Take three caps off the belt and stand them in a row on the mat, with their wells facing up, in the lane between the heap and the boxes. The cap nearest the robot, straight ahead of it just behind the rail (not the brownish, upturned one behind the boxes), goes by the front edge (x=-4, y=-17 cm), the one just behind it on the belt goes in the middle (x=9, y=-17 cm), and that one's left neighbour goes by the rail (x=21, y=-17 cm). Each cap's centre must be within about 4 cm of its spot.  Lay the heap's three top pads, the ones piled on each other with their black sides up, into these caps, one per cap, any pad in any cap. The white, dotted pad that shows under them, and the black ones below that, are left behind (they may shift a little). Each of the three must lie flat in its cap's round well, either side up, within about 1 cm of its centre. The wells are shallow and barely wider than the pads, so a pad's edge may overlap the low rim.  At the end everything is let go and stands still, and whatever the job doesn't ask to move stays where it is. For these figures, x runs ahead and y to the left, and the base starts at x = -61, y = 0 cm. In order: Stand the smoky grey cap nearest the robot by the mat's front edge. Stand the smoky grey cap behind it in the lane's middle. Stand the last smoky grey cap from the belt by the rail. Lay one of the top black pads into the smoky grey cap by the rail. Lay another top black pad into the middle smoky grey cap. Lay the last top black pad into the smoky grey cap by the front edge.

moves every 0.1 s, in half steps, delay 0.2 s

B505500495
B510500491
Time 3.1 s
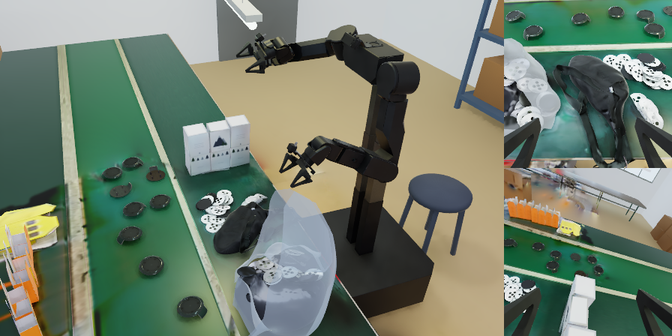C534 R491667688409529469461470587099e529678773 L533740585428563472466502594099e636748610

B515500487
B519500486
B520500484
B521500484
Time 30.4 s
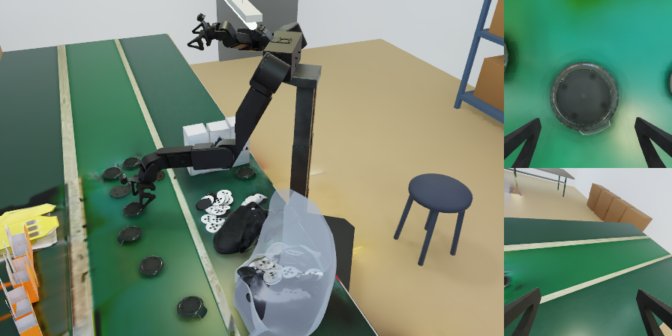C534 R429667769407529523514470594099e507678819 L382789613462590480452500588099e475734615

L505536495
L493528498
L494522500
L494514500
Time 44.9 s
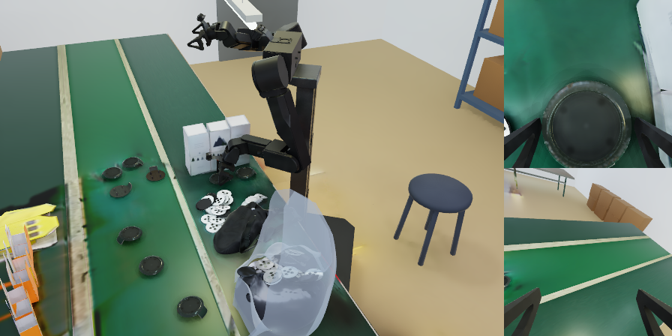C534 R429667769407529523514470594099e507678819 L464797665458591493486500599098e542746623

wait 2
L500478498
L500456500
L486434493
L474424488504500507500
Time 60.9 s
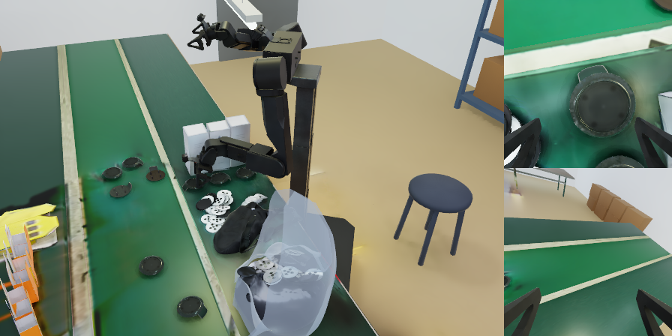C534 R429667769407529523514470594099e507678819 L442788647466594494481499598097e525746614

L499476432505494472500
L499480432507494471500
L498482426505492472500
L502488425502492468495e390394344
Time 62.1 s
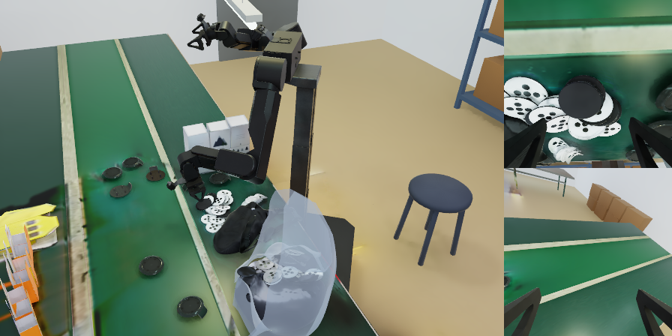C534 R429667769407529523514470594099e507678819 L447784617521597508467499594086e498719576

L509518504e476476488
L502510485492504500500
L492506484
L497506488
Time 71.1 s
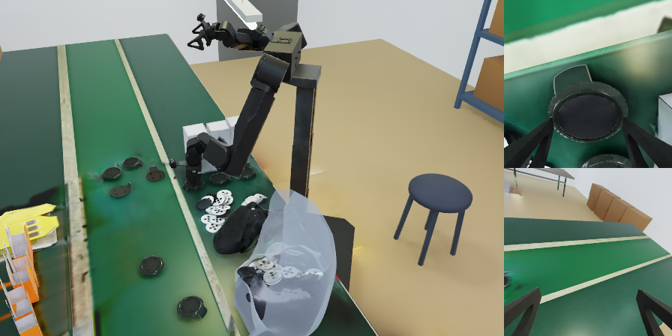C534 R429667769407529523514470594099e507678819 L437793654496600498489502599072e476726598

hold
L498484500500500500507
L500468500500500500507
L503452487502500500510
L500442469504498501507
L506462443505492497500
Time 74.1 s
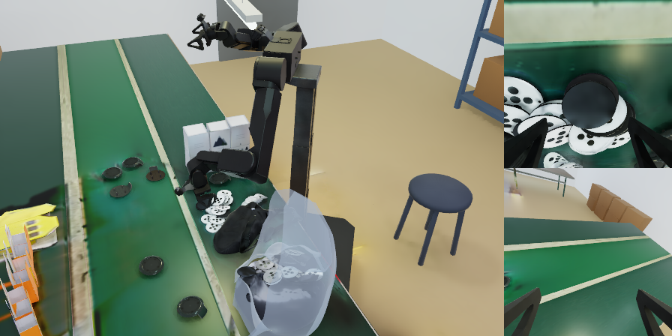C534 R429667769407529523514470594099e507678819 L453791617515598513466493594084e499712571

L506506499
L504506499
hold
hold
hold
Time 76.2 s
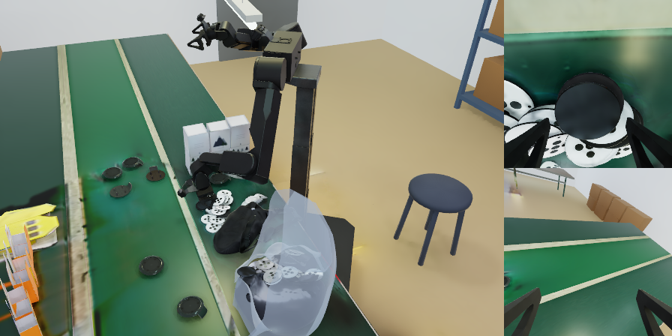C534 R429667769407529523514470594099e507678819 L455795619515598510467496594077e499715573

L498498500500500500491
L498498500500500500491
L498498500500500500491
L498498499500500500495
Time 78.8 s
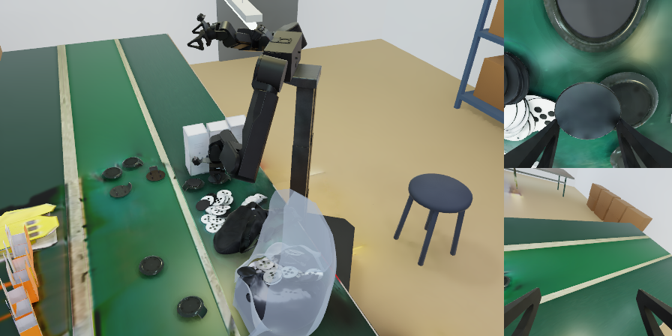C534 R429667769407529523514470594099e507678819 L465788655501600500498500600059e486727590

L509500527504506501500
L503506520
L503510520
L506514517
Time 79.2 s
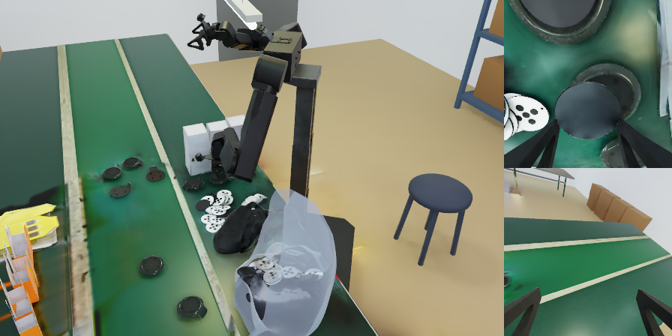C534 R429667769407529523514470594099e507678819 L467788660500600502502498600059e485729594

L505514511500502500500
L509516510
L511516510e521516509
L512514507e523516509
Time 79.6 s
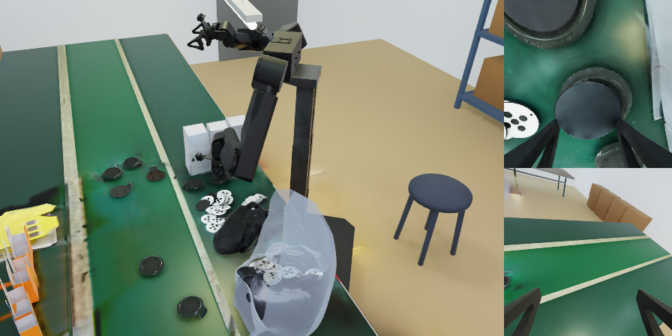C534 R429667769407529523514470594099e507678819 L466790663499600502503498600059e485730596

L514510505
L504502501
L504500501
L505500503
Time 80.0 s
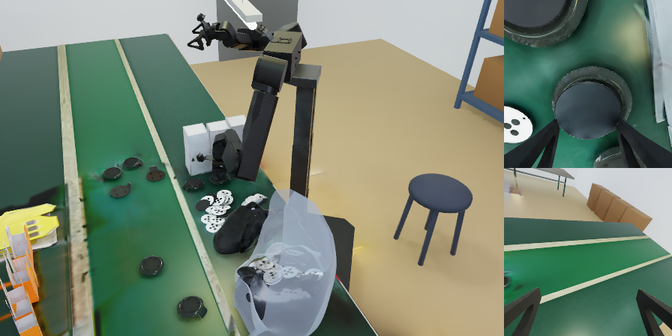C534 R429667769407529523514470594099e507678819 L467792663499600502504498600059e487732597

L505500503
L505500503
hold
hold
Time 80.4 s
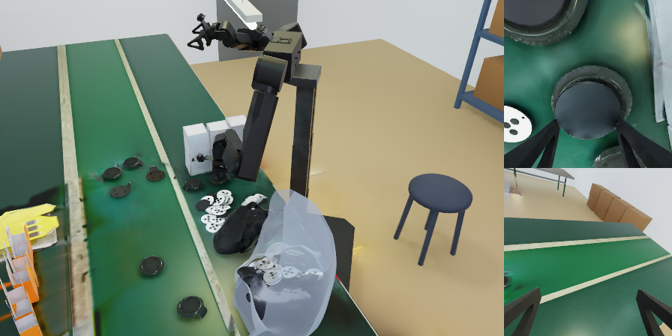C534 R429667769407529523514470594099e507678819 L467792664499600502504498600059e487732597

hold
L503498503
L505498505
L505498505
L505500503
L502500501500502502514
L502498501500502502514
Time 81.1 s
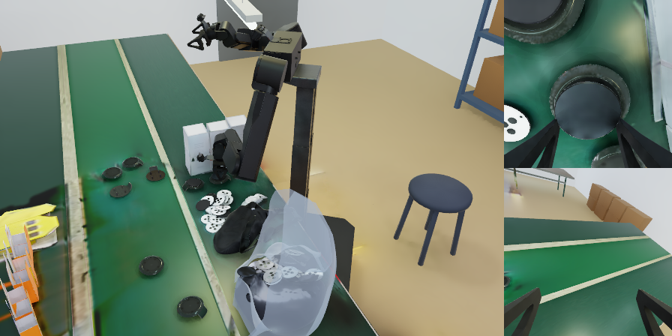C534 R429667769407529523514470594099e507678819 L468792664499600502503498600059e488732598

L502498501500502500510
hold
hold
hold
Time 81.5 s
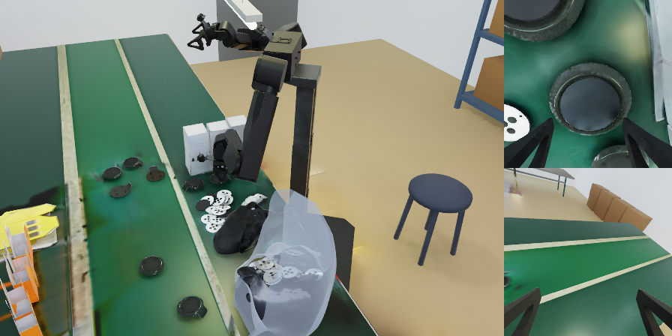C534 R429667769407529523514470594099e507678819 L468793664499600502503498600072e488732598

hold
L500482500500500502507
L500468498500500502507
L489454488502498500510
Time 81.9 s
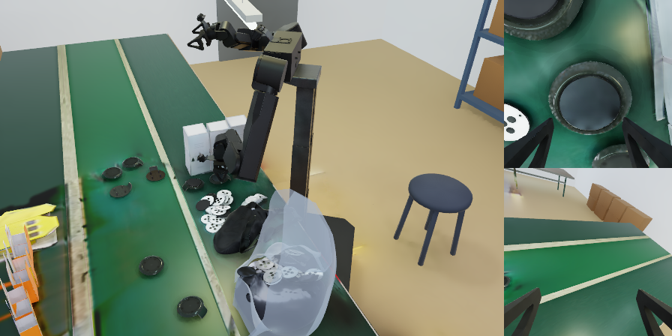C534 R429667769407529523514470594099e507678819 L469792664499600501503499600074e487732597

L475450467500494502507
L465470445500490502500
L468488438502488500500
L469500425500482498500
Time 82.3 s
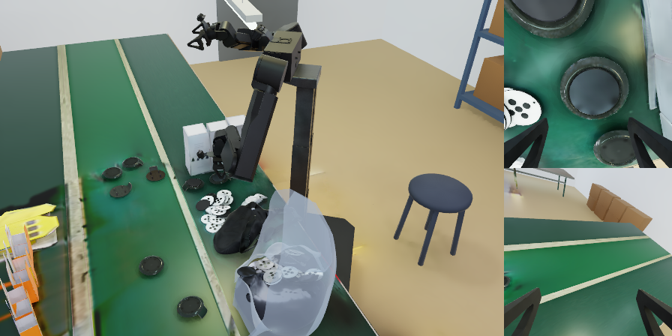C534 R429667769407529523514470594099e507678819 L467785661500600503501497600084e486729593

L476506422499484496500
L469506421498484499500
L468508417497482497500
L470510417497482495500
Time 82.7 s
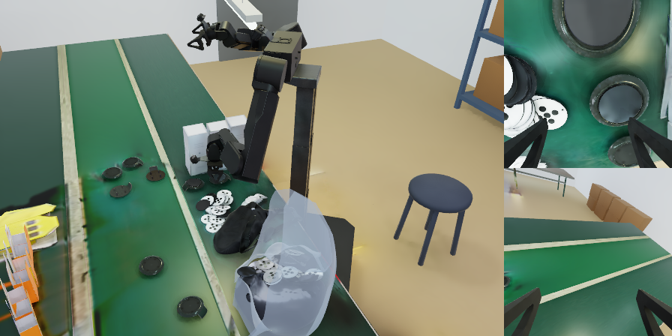C534 R429667769407529523514470594099e507678819 L461785649501600506492494600084e491724585

L468510415495480497500
L470510415495480497500
L470510417497482497500
L472510414497482497500
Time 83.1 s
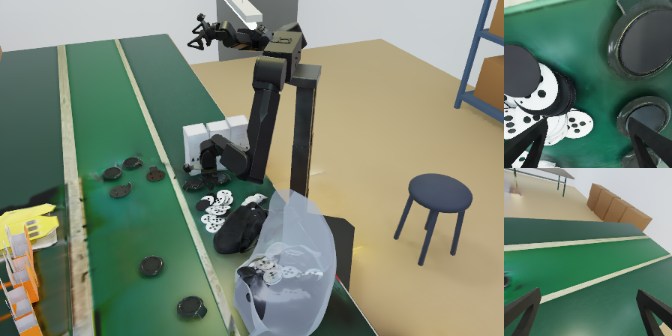C534 R429667769407529523514470594099e507678819 L456786637502600507482494598084e496720578

L469508413495482497500
L482506439495488497500
L484506444495488497500
L487506450499488496500
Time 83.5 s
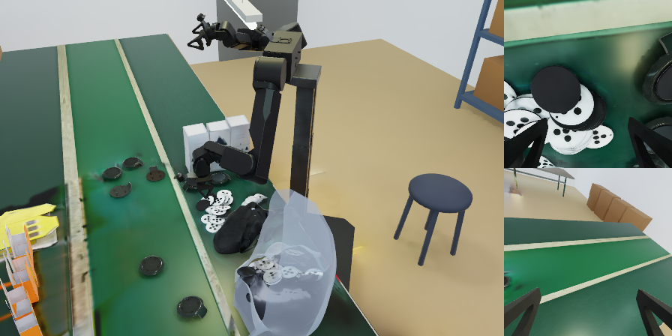C534 R429667769407529523514470594099e507678819 L450787625503600506473495596084e499717574

L483506440497488497500
L488504452495492497500
L497514472496494499500
L502520485
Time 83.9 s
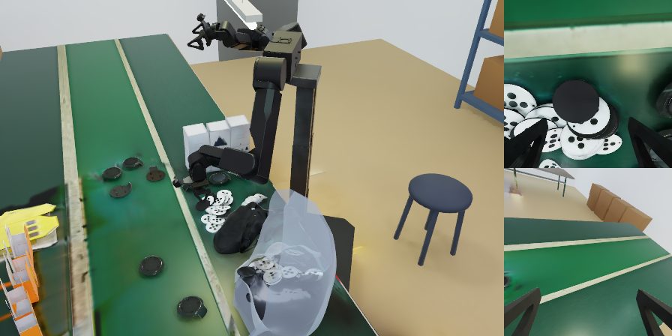C534 R429667769407529523514470594099e507678819 L448788619504600507469495595084e500715573

L507522488
L509522494
L507522496
L507522496
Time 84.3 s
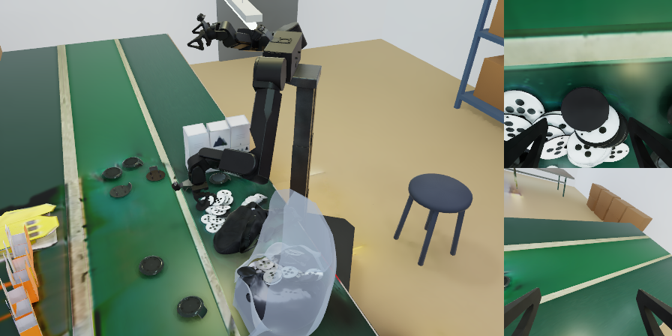C534 R429667769407529523514470594099e507678819 L448790618503600506469496595084e500716573

L509522496
L509518496
L507512494
L506508492
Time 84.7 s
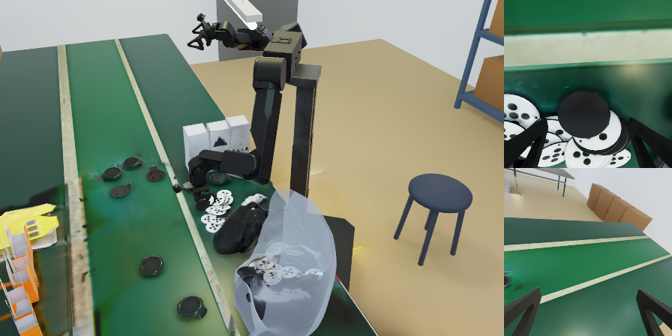C534 R429667769407529523514470594099e507678819 L448793618503600506468495595084e501717574

L504506493
L505506495
L504506493
L503504495
L501502498
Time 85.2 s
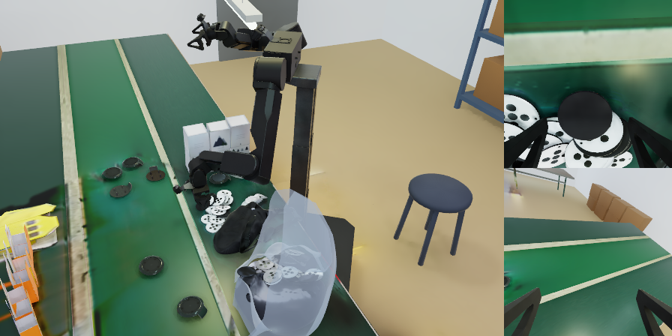C534 R429667769407529523514470594099e507678819 L449794617504600505468496595084e501717574

hold
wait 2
L500506502501500498500
L500512500
L500516500503498497500
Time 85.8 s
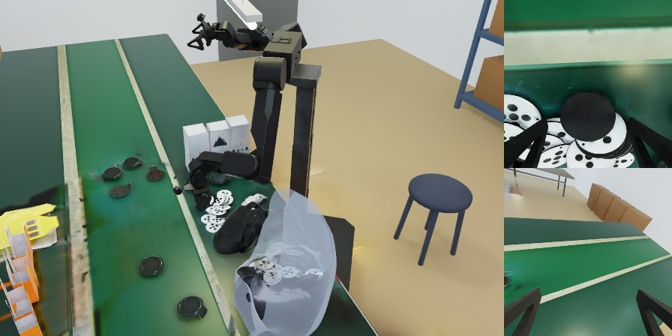C534 R429667769407529523514470594099e507678819 L449794617504600506467496594084e501718574

L498514500
L495508497
L498502499
hold
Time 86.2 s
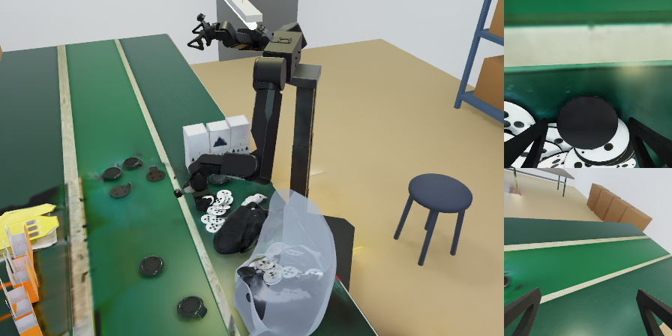C534 R429667769407529523514470594099e507678819 L450797617506600508467495594084e502718575

hold
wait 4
L498500500500500498495
L500500500500500498495
L496498499500500500491
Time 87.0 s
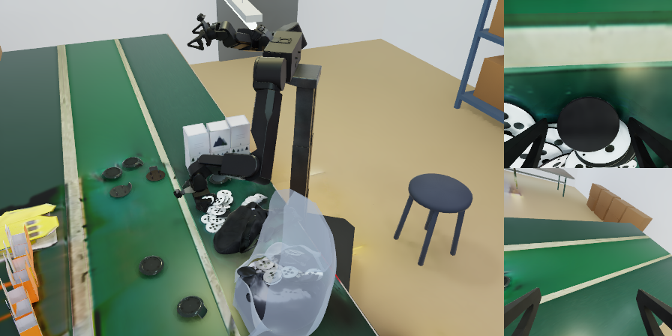C534 R429667769407529523514470594099e507678819 L450797617506600508467495594083e502719575

L497498503500502500491
L496498501500500500491
L498498500500500500491
L500500500500500500491
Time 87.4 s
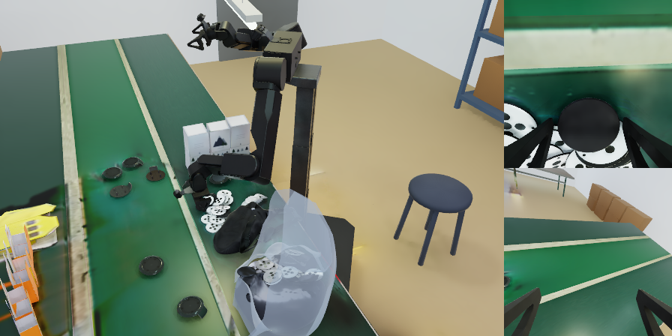C534 R429667769407529523514470594099e507678819 L449797617506600508466495594069e501719575

L502500500500500500491
L500500500500500500495
hold
hold
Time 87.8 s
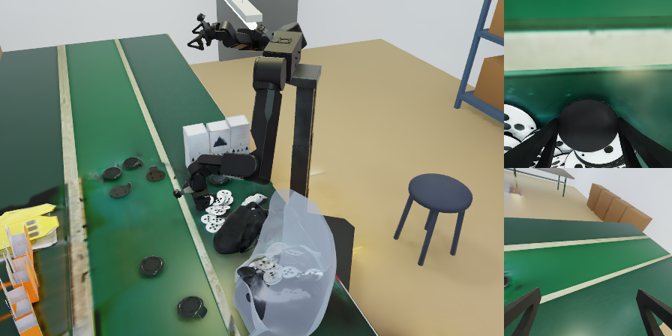C534 R429667769407529523514470594099e507678819 L449797617506600508466495594061e501718575

L502500500500500500506
L500490498
L497480497
L499460504499504502500
L502442516500510506500
L515450533499518511500
L531472550499520513500
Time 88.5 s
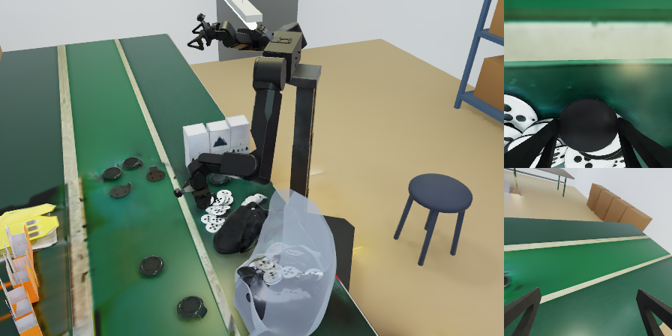C534 R429667769407529523514470594099e507678819 L450793618507599507466495594061e501718574

L551488561500522508500
L558494564500520506500
L555492570502520508500
L553492571502522508500
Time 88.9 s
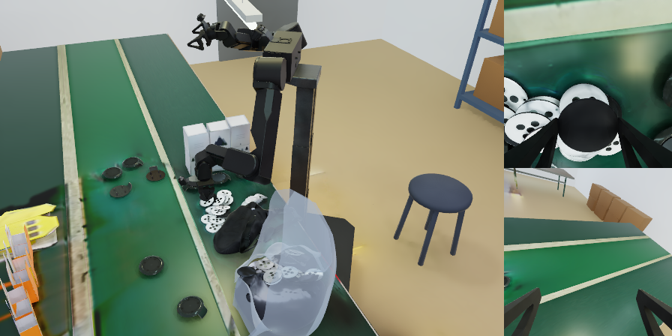C534 R429667769407529523514470594099e507678819 L455789626500600503478497597061e501718574

L554492567501522506500
L554492567501520506500
L550490568502520508500e509528527
L551490570502520508500e507530529
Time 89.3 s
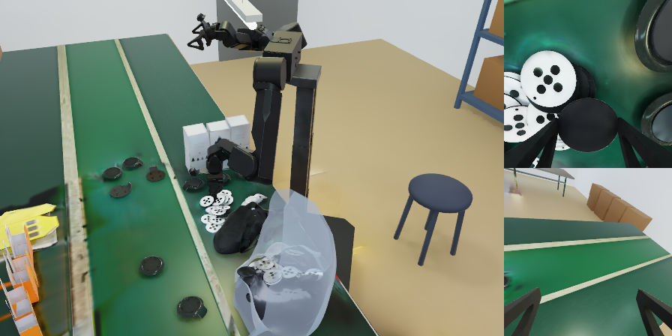C534 R429667769407529523514470594099e507678819 L464789637495600501490499600061e502722578

L555492569503518505500
L558492566501520506500
L551488563503512503500
L547488571506506500500
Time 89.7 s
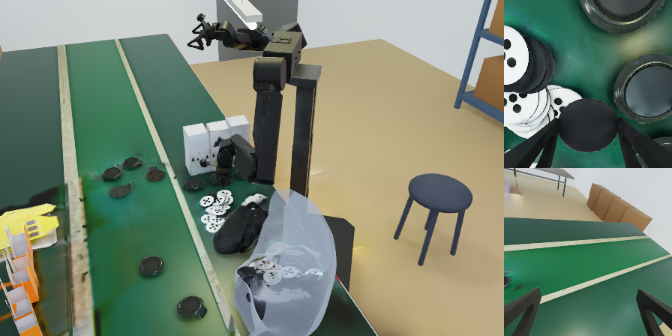C534 R429667769407529523514470594099e507678819 L473789648488599500503501600061e502728584

L541486570505504503500
L544488567504504501500e511538551
L546490565506504499500e517536551
L550496559
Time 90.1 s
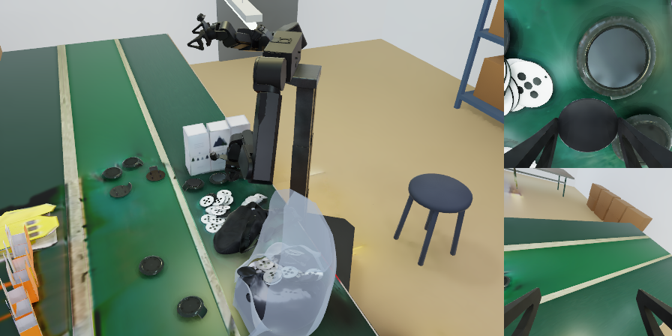C534 R429667769407529523514470594099e507678819 L481787660486599501506500600061e501734593

L539502531
L528504530e522518528
L517500527e532520527
L529502534
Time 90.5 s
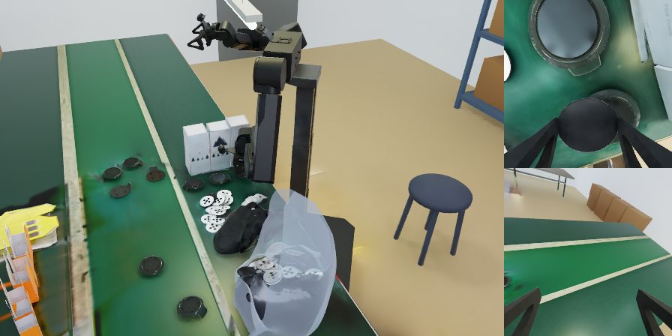C534 R429667769407529523514470594099e507678819 L487786669487599502506498600061e503739601

L527506518
L518514506e550510508
L513518503e563510504
L519520501499494496500
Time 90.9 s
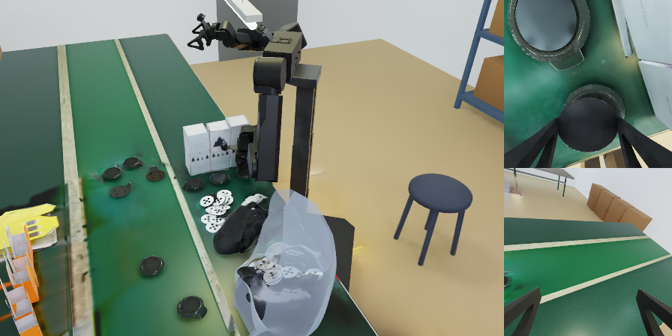C534 R429667769407529523514470594099e507678819 L490787674487599503508498600061e508742606

L509516502
L502514501
L507514502e541504506
L511516501e547504506
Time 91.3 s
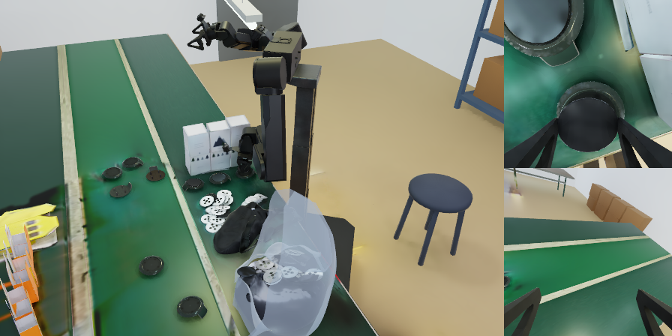C534 R429667769407529523514470594099e507678819 L492790675487599503506498600061e515744607

L516514498
L507508496
L501502496
L503500497
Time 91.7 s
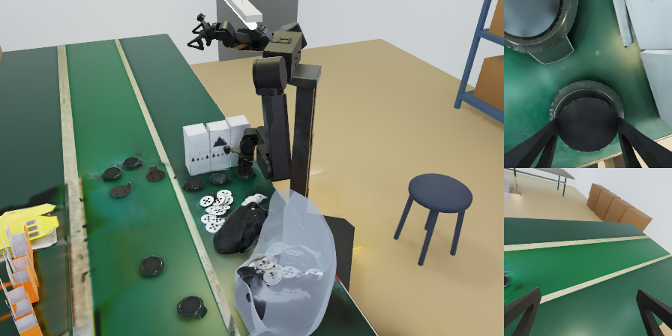C534 R429667769407529523514470594099e507678819 L493792676488599503506498600061e519744608

L501500498
hold
L503500497
L504500499
L504500499
hold
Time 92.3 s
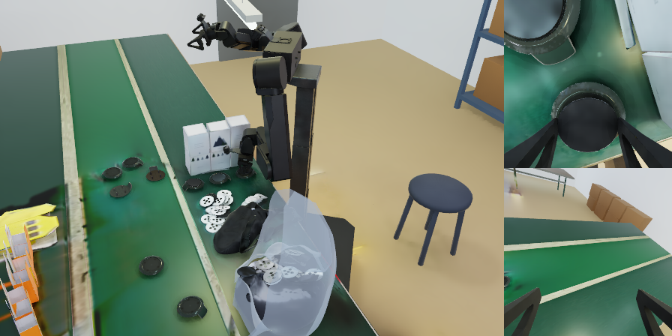C534 R429667769407529523514470594099e507678819 L493792676488599502505498600061e520744608

hold
L502500500500500500514
L500500500500500500512
L500500500500500500508
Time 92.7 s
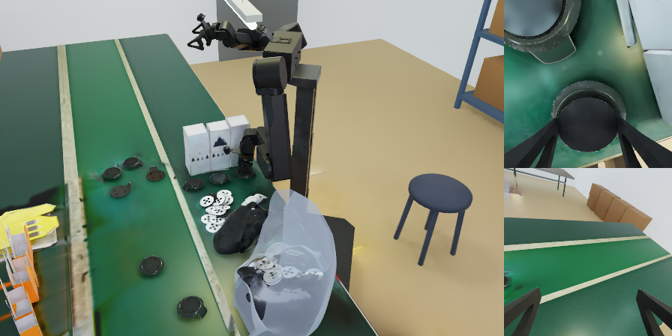C534 R429667769407529523514470594099e507678819 L493792675488599502505498600065e520744608

hold
hold
hold
L502484500500500500507
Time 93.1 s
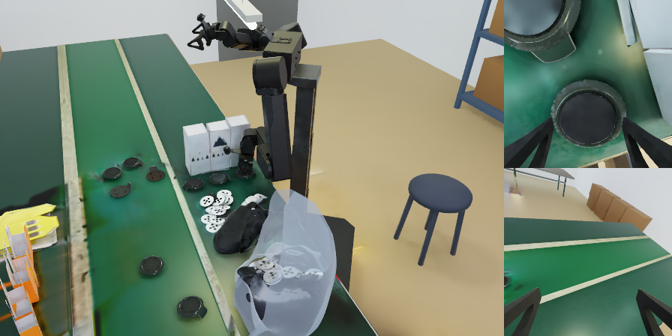C534 R429667769407529523514470594099e507678819 L493792675488599502505498600072e520744608

L504470499500500500507
L491450498501500510512
L485436500503502514508e548500502
L476438494504500524509e570496501
L477446483504488530506
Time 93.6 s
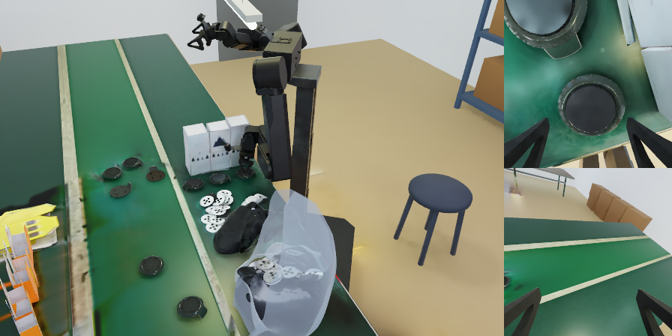C534 R429667769407529523514470594099e507678819 L492785675483599501509501600085e522744608

L476450488502494532508
L466448488503494536506e549492498
L471448483503494536508e559490497
L480452478502490532506
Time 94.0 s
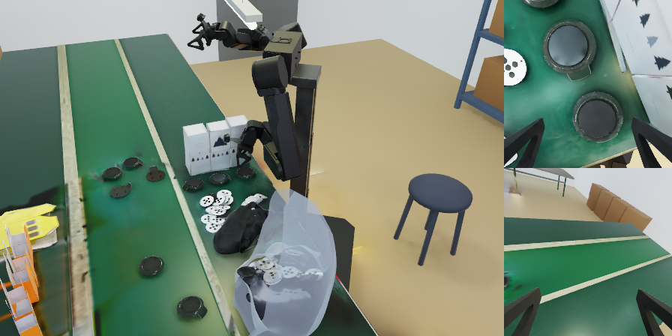C534 R429667769407529524514470594099e507678819 L485775672460592500503502600094e532743607

L482466492501496520500
L491482498502498508500
L496490501
L496492501
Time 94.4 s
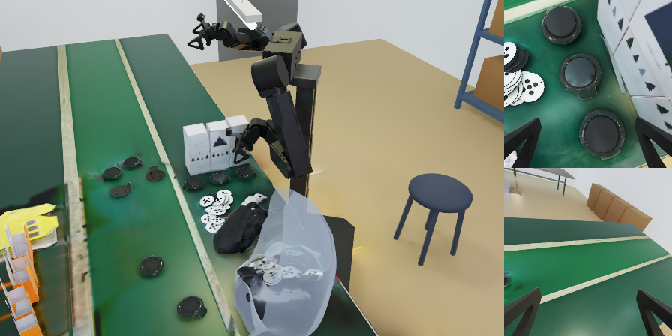C534 R429667769407529524514470594099e507678819 L483770669448585498499502600099e538742607

L496492501
L496492501
L496492501
L498494500
L498496500
hold
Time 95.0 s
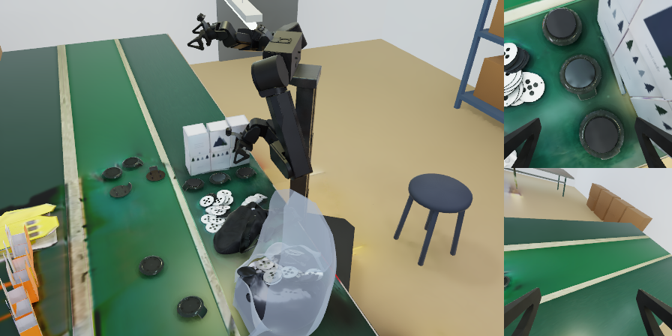C534 R429667769407529524514470594099e507678819 L483769669447585498499501600099e538742607

hold
hold
hold
hold
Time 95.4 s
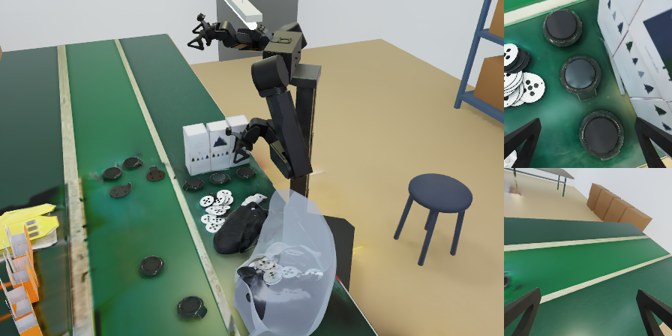C534 R429667769407529524514470594099e507678819 L483769669447585498498501600099e538742607

hold
hold
hold
hold
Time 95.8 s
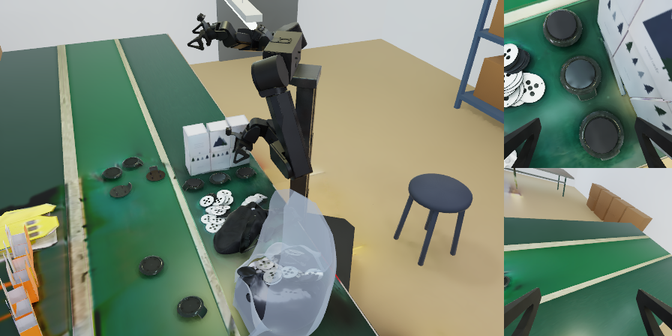C534 R429667769407529524514470594099e507678819 L483769669447585498498501600099e538742607

hold
hold
hold
hold
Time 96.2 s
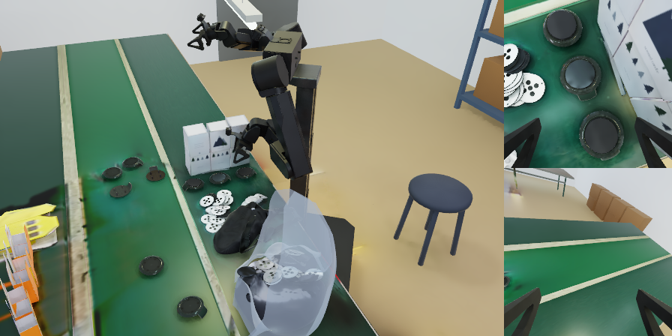C534 R429667769407529524514470594099e507678819 L483769669447585498498501600099e538742607

done
